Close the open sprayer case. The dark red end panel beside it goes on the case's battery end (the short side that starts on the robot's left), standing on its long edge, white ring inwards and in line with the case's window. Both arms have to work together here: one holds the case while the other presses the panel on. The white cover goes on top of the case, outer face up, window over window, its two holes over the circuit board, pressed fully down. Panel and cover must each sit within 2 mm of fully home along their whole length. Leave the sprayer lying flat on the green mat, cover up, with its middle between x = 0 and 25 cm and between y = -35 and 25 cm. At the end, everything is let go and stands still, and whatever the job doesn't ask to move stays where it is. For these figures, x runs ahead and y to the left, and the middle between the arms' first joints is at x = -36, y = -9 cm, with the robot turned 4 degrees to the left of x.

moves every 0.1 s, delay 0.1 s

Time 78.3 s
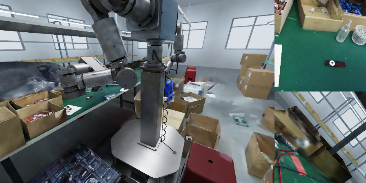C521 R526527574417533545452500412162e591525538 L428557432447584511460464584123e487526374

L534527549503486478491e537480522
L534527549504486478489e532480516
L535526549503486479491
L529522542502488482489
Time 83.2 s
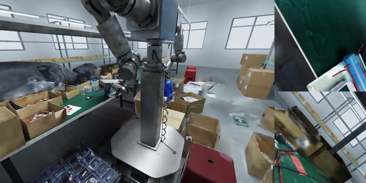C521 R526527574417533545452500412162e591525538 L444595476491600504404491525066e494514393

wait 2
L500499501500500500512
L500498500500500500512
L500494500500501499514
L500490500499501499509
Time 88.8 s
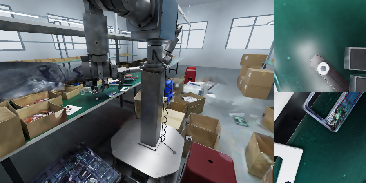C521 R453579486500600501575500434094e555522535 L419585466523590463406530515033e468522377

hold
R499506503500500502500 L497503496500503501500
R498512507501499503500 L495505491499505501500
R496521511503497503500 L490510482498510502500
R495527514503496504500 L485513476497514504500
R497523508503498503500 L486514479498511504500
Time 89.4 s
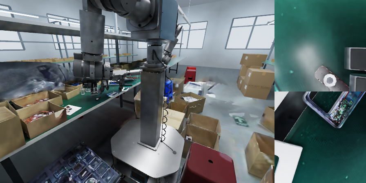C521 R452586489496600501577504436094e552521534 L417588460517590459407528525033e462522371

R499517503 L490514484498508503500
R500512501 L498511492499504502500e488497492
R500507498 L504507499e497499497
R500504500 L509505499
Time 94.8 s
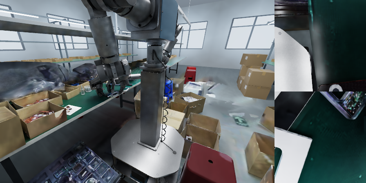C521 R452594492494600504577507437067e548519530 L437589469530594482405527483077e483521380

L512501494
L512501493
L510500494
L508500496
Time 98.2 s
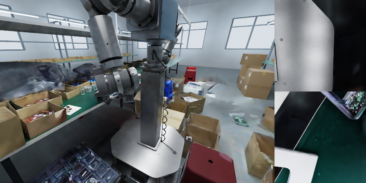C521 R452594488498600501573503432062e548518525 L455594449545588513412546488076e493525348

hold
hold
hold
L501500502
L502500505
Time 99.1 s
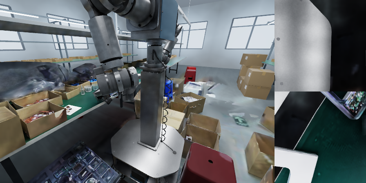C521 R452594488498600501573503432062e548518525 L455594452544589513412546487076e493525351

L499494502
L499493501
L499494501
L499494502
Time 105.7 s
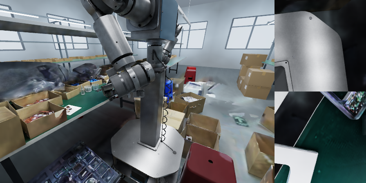C521 R452594489498600502573503432062e548518525 L470588445534594496406534494122e506520346

L497483502501500498500
L487487510503499495492
L478493516504497494492
L473496520505497492489
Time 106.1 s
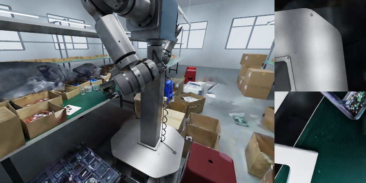C521 R452594489498600502573503432062e548518525 L467583447539592498408539494116e508520347

L470497522506497491491
L468497522506496491489
L467498522506496492491
L468498523506496491489
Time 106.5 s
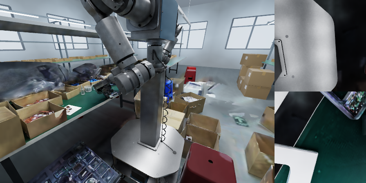C521 R452594489498600502573503432062e548518525 L454582457551586508414551494099e506521359

L468498522506496491491e498493546
L469497523507496490489
L469497522506496491491
L478496519505497493494
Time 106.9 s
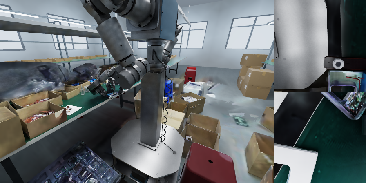C521 R452594489498600502573503432062e548518525 L441581466561577517422563495082e501520374

L484496512503499497500e473507500
L492498506e485504497
L497500501
hold
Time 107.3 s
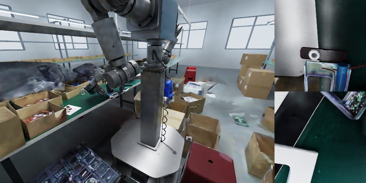C521 R452594489498600502573503432062e548518525 L435581470565573522426567496078e492523375

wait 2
R500500499
R501499499
R501499498501500500500
R501499498
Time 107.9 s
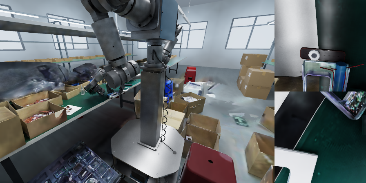C521 R452594488498600502573503432062e548518525 L435581470565573522426567496078e492523375

R502499498502500499500
R504500497
R503500498501500499500
R502501498
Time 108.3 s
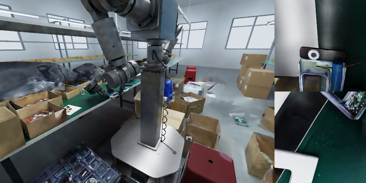C521 R453593487499600504573504432062e549518525 L435581470565573522426567496078e492523375

hold
R500501500
hold
hold
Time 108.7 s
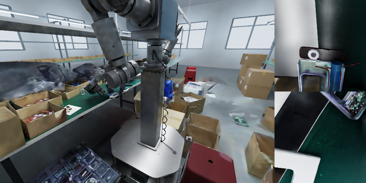C521 R454594487499600505573504432061e549518525 L435581470565573522426567496078e492523375

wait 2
R500501500
hold
R501501500
hold
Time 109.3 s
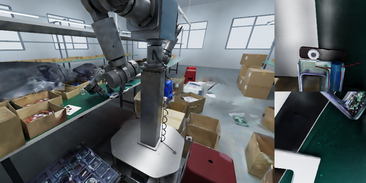C521 R454594487499600505573504432061e549518525 L435581470565573522426567496078e492523375

R500501500
R500502501
hold
hold
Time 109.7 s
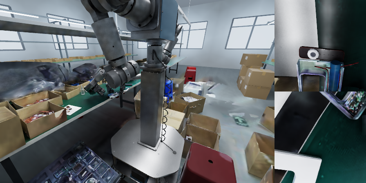C521 R454594486499600504573504432061e549518524 L435581470565573522426567496078e492523375

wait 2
R500499500
hold
R500499500
hold
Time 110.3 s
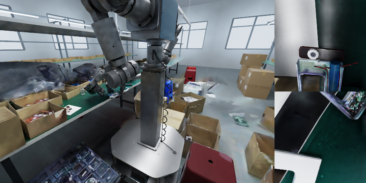C521 R454594486499600505573504432061e549518524 L435581470565573522426567496078e492523375

R500499501
R501499502
R501499502
R501500502
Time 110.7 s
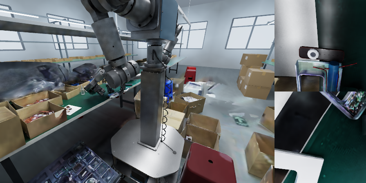C521 R454594487500600504573503432061e549519525 L435581470565573522426567496078e492523375

R501500502
R500501501501500499500
hold
R500500500
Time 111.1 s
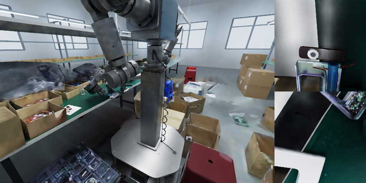C521 R455594487500600505574503432061e549519526 L435581470565573522426567496078e492523375

R500501500501500500500
hold
R500501500
R500501500501500499500
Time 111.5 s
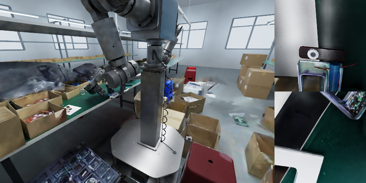C521 R454595487500600506573504432061e549518525 L435581470565573522426567496078e492523375

hold
hold
hold
hold
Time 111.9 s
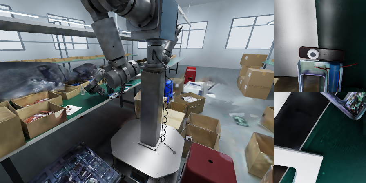C521 R454595487500600507573505432061e549518524 L435581470565573522426567496078e492523375

hold
R499500499
hold
R499500498
hold
R499500499
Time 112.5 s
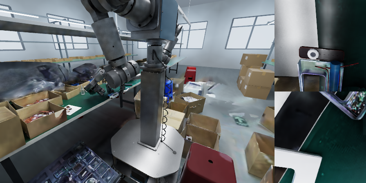C521 R454595487500600507573504432060e549518523 L435581470565573522426567496078e492523375

hold
R500501500
hold
hold
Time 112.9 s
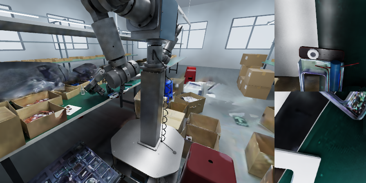C521 R453595487500600507573505432060e549518522 L435581470565573522426567496078e492523375

hold
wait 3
R501500500500500501504
R501499500499500502500
R501498500499500502508
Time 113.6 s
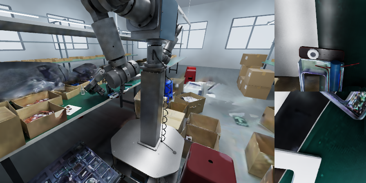C521 R453595487500600507573505432063e549518522 L435581470565573522426567496078e492523375

R500497500499500503505
R501497501499500503500
R501497500499500503500
R501497500498500503504
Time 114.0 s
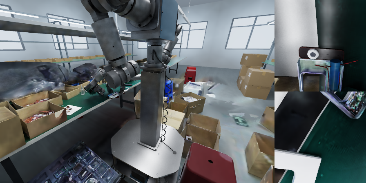C521 R454594487496600505573506432070e549518522 L435581470565573522426567496078e492523375

R501497500499500502505
R500498500
hold
hold
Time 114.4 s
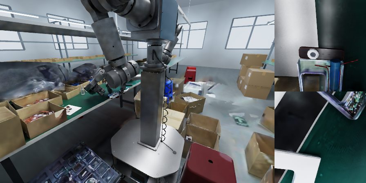C521 R454593487494600504573507432075e550518522 L435581470565573522426567496078e492523375

hold
R500500500499500500495
R500500500499500500495
R500500500500500500492
R500500500500500500493
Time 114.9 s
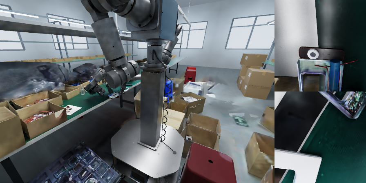C521 R454594487494600503573507432071e550518523 L435581470565573522426567496078e492523375

R499500500499500500495
hold
hold
hold
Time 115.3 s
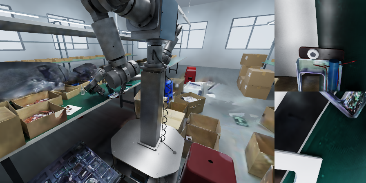C521 R454594487494600503573506432067e550518523 L435581470565573522426567496078e493522375

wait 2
L506499496499500501500
R500500501 L511499492498501503500
L524500484496502507510
R500500501 L534500475493502510510
R499500502 L542503469492503509512e525499458
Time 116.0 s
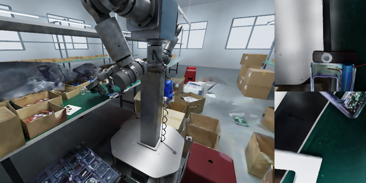C521 R454594487494600502573506432067e550518523 L442580466559579517420560494085e501521371

R497500503 L543502469492504511508e513501450
R497500503 L543500470492504512511
R497499502 L543500470491505512509
L536505474493503510511
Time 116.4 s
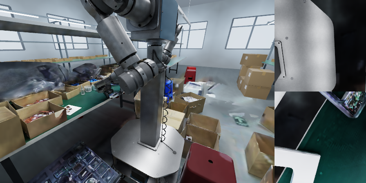C521 R453594488494600502573506432067e549518523 L460580453544589504411545492104e509520354

R500500500 L530509479495502508508
L520517488496503504510
L508522495498501502507
L500519498
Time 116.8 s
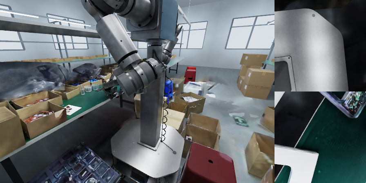C521 R453594488494600503573506432067e549518523 L471585445536593497407536492120e510518346

L497514501
Re497500505 L494507504
Re497500505 L492501505
L494500503
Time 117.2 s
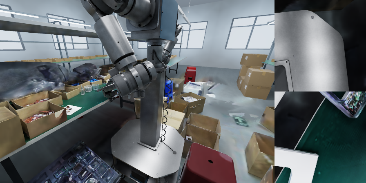C521 R453594488495600502573505431067e549518524 L470590446535594496406534492121e507520347

L496499503
L496498502
L496499502
L497499502
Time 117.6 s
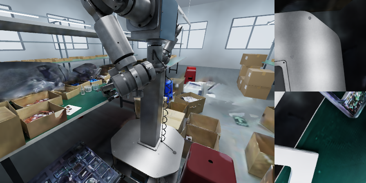C521 R453594488495600503573506432067e548518524 L468590447535594496406534492121e506521349

hold
L504499497
L509498495
L506491497
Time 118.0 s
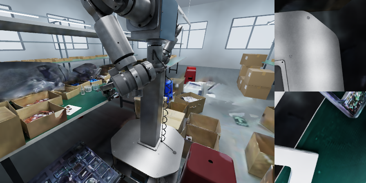C521 R453594488494600503573506432067e548518524 L467589447535594496406534492121e507521349

L502485499501500499500
L491485508503499495492
L480486515504498493492
L469491522507497490486
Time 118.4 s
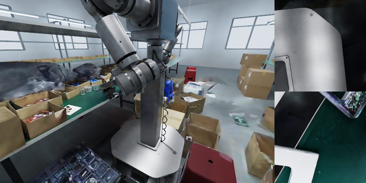C521 R453594488495600503573506432067e548518524 L467584448539592498408539492116e509519350

L459495528508496489488
L457496530508496489485
L457497530509496488488
L459497528508496488485e500483569
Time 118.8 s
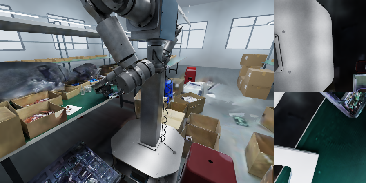C521 R453594488495600503573506432067e548518524 L450582460553584510416554494092e505521363

L461497527507495488489e468502536
L471497521507495490495e456514504
Re496500504 L481497514504499495500e465510498
Re496500504 L491497506
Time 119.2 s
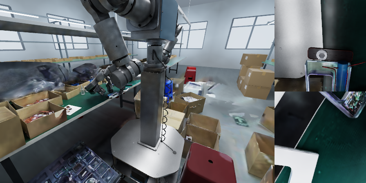C521 R453594488495600502573506432067e548518524 L436580470564574522425566495078e496521377

L497499502
hold
hold
hold
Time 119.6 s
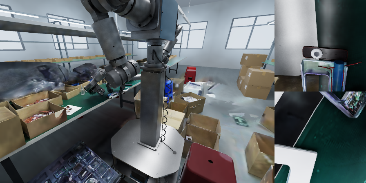C521 R453594488494600503573506432067e548518525 L435581470565573522426567495078e492522376

hold
hold
hold
hold
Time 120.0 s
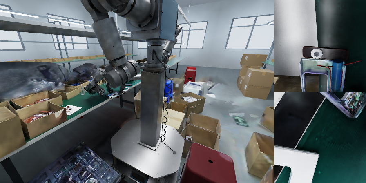C521 R453594488495600503573506432067e547518525 L435581470565573522426567495078e492522376

R500501501
R499501501
hold
R499500501
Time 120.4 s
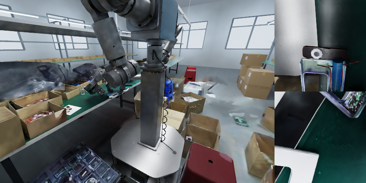C521 R453594488494600502573505432067e547518525 L435581470565573522426567495078e492522376

R499500501
R499500500
hold
R500501500
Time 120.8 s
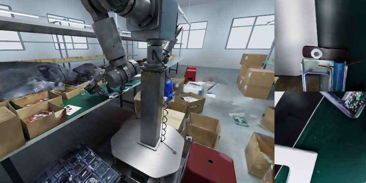C521 R452594488494600502573506432066e547518525 L435581470565573522426567495078e492522376

hold
hold
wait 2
L506500495499500502500
L511501489498500504500
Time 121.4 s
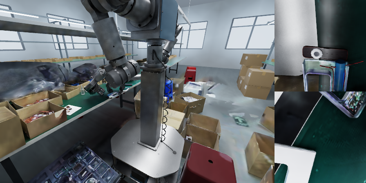C521 R452594489494600503573506432066e547518524 L435581470564574522425567495078e494522376

L522502478497499506500
L531504469495498509500e527501457
L538506463493498511500e511508436
L539507459492499513500e509502439
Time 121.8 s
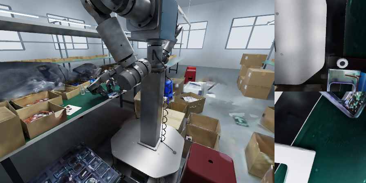C521 R452594489494600503573506432066e547518524 L445581461556580521420559490078e504521367

L532511470494500510500
L523517478496499506500
L514521490498500503500
L504524498
